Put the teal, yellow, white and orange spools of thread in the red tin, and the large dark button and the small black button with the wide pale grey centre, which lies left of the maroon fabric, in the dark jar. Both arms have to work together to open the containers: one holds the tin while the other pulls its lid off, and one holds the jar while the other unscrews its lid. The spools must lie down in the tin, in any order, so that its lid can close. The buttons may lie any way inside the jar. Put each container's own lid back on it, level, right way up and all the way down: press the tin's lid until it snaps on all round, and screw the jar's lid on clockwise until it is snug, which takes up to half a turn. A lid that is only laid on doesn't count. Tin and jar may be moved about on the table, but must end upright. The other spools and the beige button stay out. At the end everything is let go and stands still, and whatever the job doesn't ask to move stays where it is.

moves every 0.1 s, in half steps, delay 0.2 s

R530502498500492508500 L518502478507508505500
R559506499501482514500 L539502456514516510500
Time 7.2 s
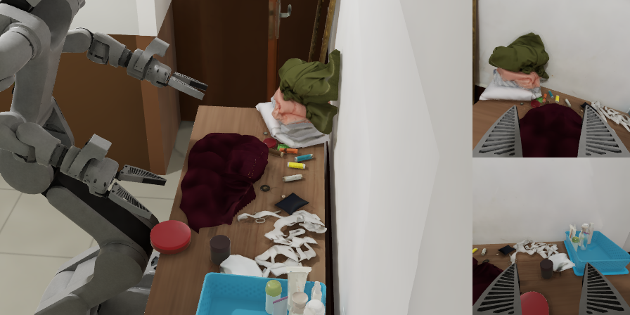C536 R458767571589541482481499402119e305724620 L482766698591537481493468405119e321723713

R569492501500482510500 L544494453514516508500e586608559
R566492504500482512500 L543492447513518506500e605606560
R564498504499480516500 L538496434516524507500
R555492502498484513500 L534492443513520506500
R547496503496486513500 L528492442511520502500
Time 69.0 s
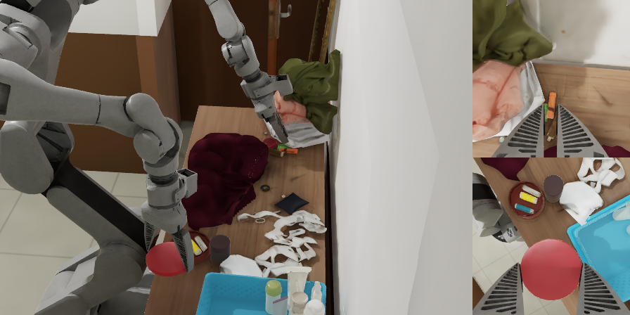C536 R467780532498600498581500441108e390671524 L545804688542591497497498400022e468661727

L500518502
L502516500
L502514498
L502514500
L500510500
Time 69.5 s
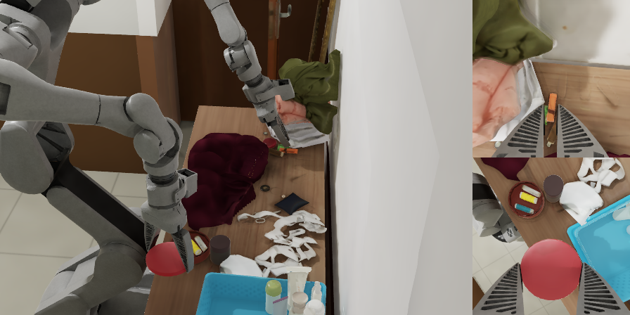C536 R467780532498600498581500441108e390671524 L546807689542591498498499400022e469664724

L498506498
L500502498
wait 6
L508514500
L516526499
L506528499
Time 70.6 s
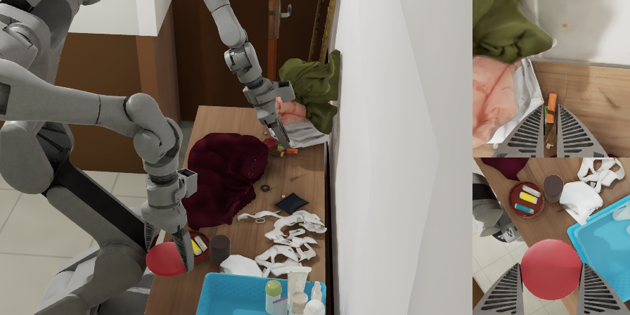C536 R467780532498600498581500441108e390671524 L547809688542591498498499400022e469665724

L496522501
L496514501
L500506500
L502502500500500498485
L502500500500500498485
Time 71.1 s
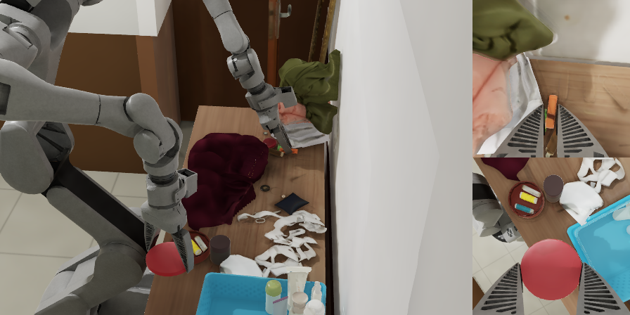C536 R467780532498600498581500441108e390671524 L548813688542591498498499400022e471669721

L500500500500500500495
L500500502500500500495
L500500502500500500495
L490468500
L480436500
L478402502
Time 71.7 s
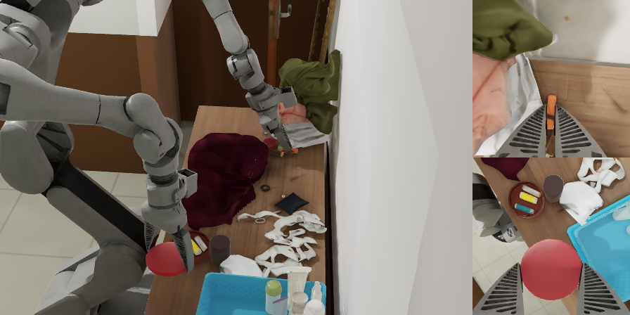C536 R467780532498600498581500441108e390671524 L547813688542591498498499400014e470668722

L474386503
L486426501
L498470500
L496496503
L496500503
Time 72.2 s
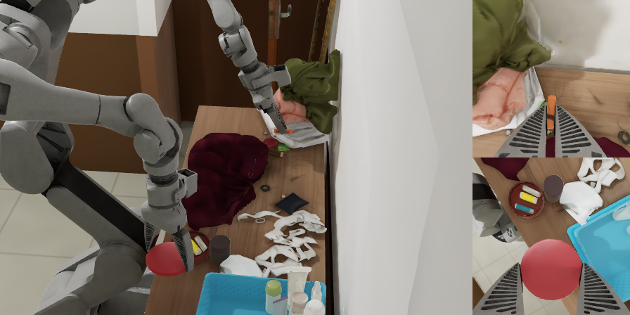C536 R467780532498600498581500441108e390671524 L543794688543590498497499400014e465656729

L494500503
L494500503
hold
hold
hold
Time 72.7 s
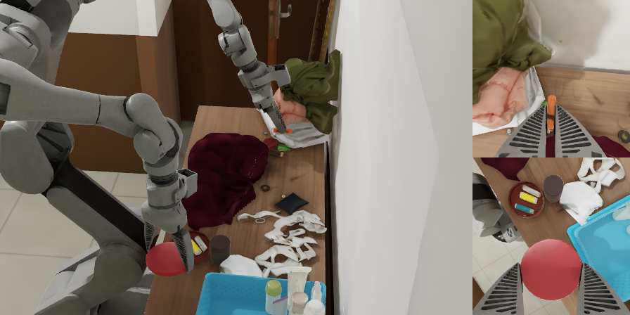C536 R467780532498600498581500441108e390671524 L542794688542591498498499400014e465655728

L499498484500506500490e502498491
L496496434504518499490e510498468
L485492364506534497490e520500433
L458500306507550497490e522504402
L421508261508562499490e520510378
L374516231508568500490e513518363
L327522225504572501490e502526357
